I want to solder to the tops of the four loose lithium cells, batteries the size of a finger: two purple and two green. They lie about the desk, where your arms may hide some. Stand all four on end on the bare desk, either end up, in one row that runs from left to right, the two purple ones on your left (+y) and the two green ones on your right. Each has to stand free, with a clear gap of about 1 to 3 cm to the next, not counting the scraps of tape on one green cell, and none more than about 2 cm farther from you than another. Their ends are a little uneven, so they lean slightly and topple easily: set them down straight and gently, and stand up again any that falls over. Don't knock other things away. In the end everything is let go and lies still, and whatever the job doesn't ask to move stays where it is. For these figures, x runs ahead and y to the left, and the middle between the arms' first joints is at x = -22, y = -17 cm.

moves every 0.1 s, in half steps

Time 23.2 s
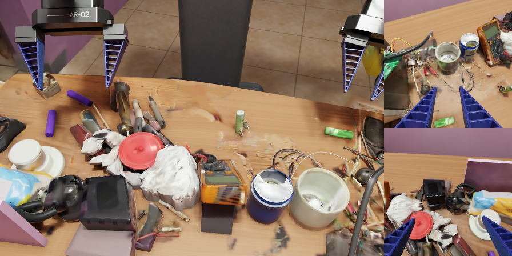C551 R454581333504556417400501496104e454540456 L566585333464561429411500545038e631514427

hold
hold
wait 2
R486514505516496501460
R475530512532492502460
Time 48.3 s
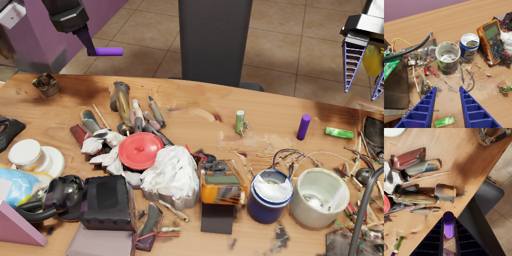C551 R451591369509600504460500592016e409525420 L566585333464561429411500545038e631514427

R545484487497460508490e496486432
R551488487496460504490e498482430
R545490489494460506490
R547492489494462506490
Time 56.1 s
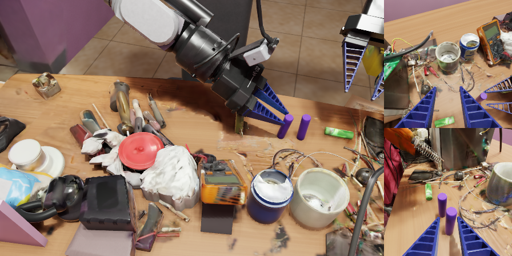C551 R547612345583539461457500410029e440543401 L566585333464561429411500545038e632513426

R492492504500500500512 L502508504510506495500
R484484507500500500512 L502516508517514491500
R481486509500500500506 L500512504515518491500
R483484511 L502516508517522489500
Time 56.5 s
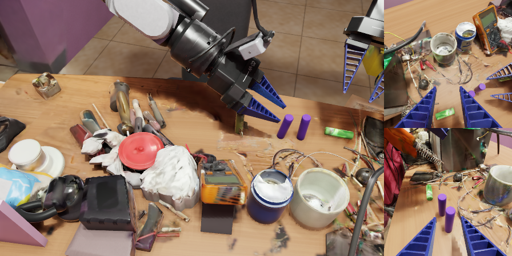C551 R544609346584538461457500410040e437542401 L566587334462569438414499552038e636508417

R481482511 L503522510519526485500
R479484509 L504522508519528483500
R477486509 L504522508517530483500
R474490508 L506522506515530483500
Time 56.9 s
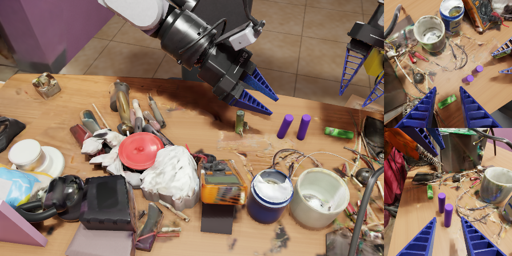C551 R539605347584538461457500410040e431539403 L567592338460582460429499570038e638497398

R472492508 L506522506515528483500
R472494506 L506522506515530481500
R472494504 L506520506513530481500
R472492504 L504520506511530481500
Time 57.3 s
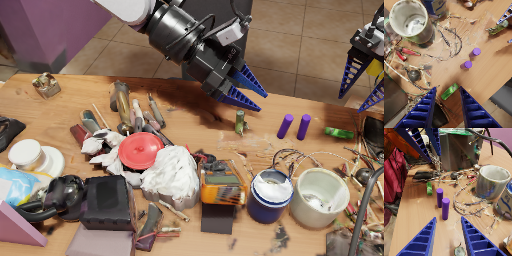C551 R534604348584539461457500410040e426537404 L568597340465591478447500585038e635496387

R470494504 L502522508511530481500
R470494504 L502522508511530481500
R470496504 L502522508509530479500
R472496504 L502522508507530480500
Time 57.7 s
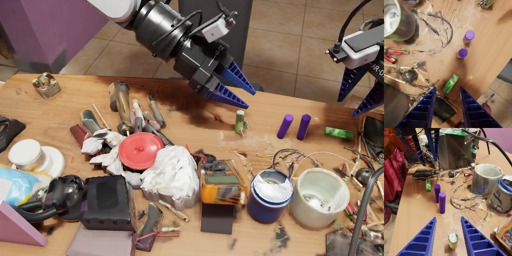C551 R528602349584538461457500409040e422535405 L569601342475597492467500594038e631500380

R472496502 L502522508505530482500
R482498501 L502514504503518488500
R484500503 L500512504503516488500
R480498503 L502516506503522486500
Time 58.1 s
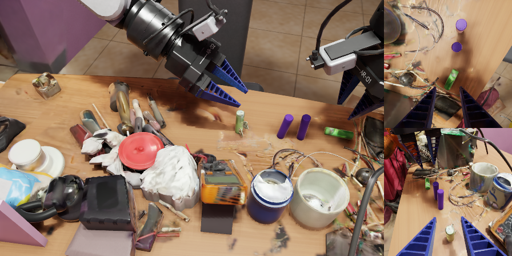C551 R524602349584538461457500409040e420533406 L570605343485599498483500599038e627504376

R478500501 L500514506503520488500
R482498501 L502512506501516488500
R484498503 L502512504499518488500
R484498501 L500514506501518488500
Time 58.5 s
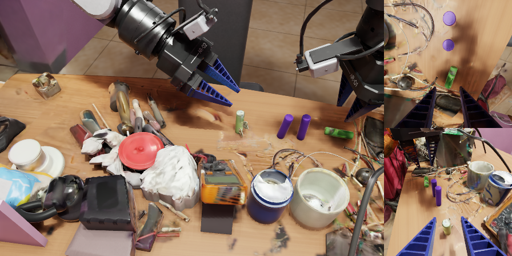C551 R521601349584538461457500410040e417531407 L571607344494600500496500600038e623507372

R486500503 L500512504501514490500
R486500503 L500510504500512492500
R486500503 L502508504500512492500
R488500501 L500508506500512492500
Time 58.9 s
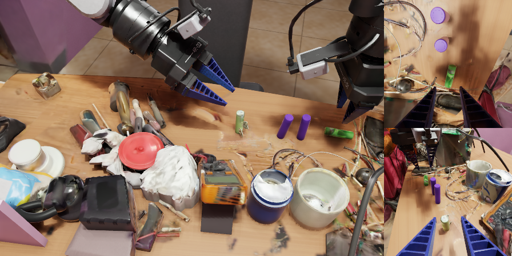C551 R518601349584538461457500410040e416530407 L571609345501600500505500600038e620509370

R490500501 L500508502500510492500
R490500501 L498508504502510494500
R488500501 L500506502500510494500
R492500502 L500504502500506496500
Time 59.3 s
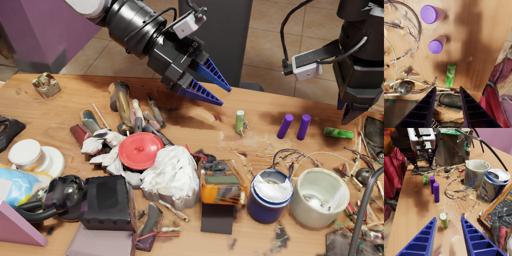C551 R517601349584538461457500410040e415529408 L572610345505600499511500599038e618511369

R492500502 L498506504500506496500
R492500502 L500506504500510494500
R490500501 L500508504500510494500
R490500501 L500508502498510494500e490516501
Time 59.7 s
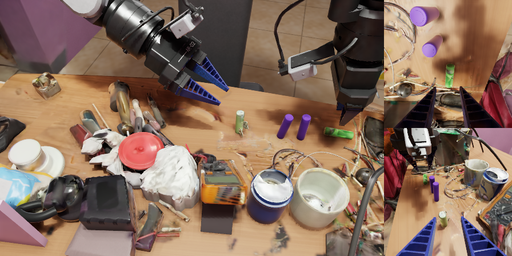C551 R515601349584538461457500410040e414529408 L572612345509600498518500598038e617512368

R488500501 L500508504500510494500
R490500503 L498508506500508494500
R490500503 L500506502500508494500
R494500502 L500504502500506496500
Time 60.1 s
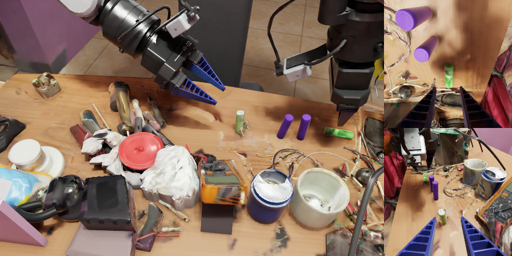C551 R514601350584538461457500410040e414528409 L572613346513599497523500597038e615515368

R496500500
hold
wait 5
L498510502
L500518502
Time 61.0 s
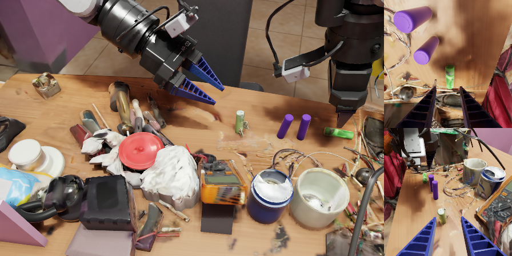C551 R514601350583539461457500410040e413528409 L572613346514599496524500597038e614515368

L500520504
L502520504
L500518504
L502516504
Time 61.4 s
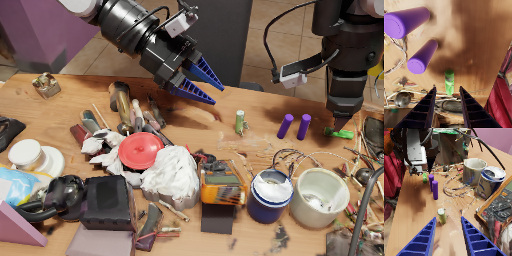C551 R514601350583539461457500410040e413528409 L572618346514599496524500597038e613517369

L502514502
L502514502
L502514504
L500512504
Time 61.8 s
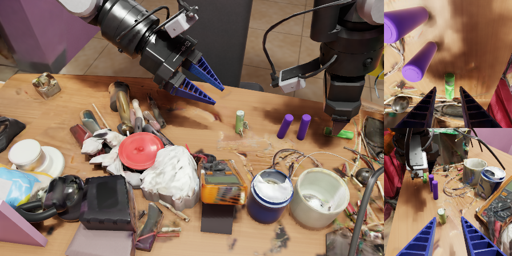C551 R514601350583539461457500410040e413528409 L572620346514599496524500597038e613518369

L500510504
L500510502
L502510504
L502510504
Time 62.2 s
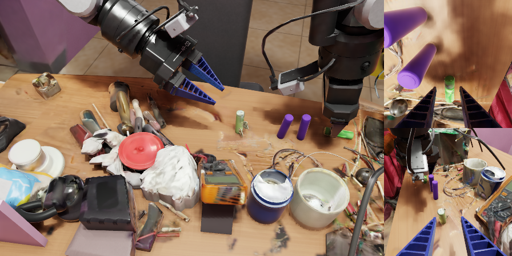C551 R514601350583539461457500410040e413528409 L572622346514599496524500597038e612519369

L502510504
L500510504
L500510502
L500510502
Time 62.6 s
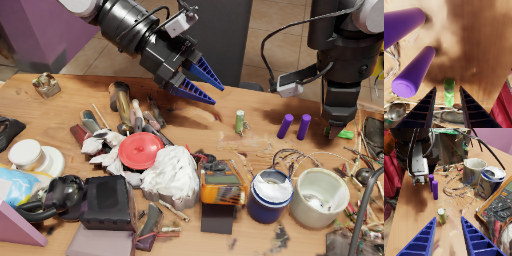C551 R514601350583539461457500410040e413528409 L572623346514599496524500597038e611520369

L502510504
L502510504
L502506504
hold
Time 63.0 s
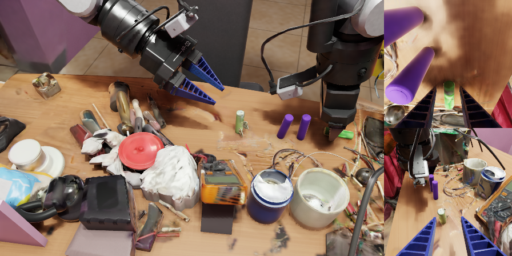C551 R514601350583539461457500410040e413528409 L572625346514599496524500597038e611521369

hold
hold
L500502502500500500461
L500500502500500500461
L500500502502500500476
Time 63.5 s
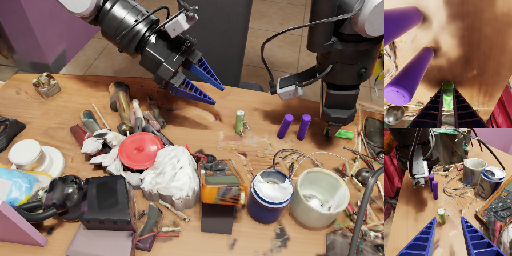C551 R514601350584539461457500410040e413528409 L572625347514599496524500597016e611521370

L500500502502500500484
L500500500500500500484
L500500498500500500484
L500488498500500504490
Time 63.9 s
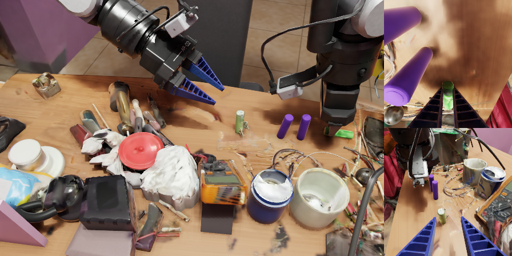C551 R514601350584539461457500410040e413528409 L572625347514599497524500597016e611521370

L498476500502500508490
L500468496501500510490
L498468496501500510490
L498470498503500510490
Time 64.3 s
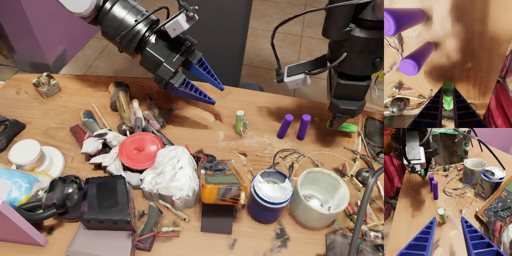C551 R514601350584539461457500410040e413528409 L572619347508600498524500597016e616516370

L498474498503500510490
L492474497501490514490
L486474497503480522490
L490482497503484518490
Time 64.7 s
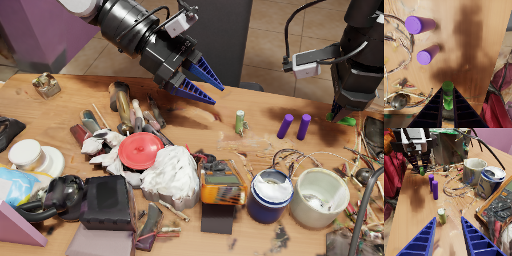C551 R514601350584539461457500410040e413528409 L570614347495600501516499599016e621511373

L492482497501484516490
L482478501501478522490
L490482497501484516490
L488482499499484516490
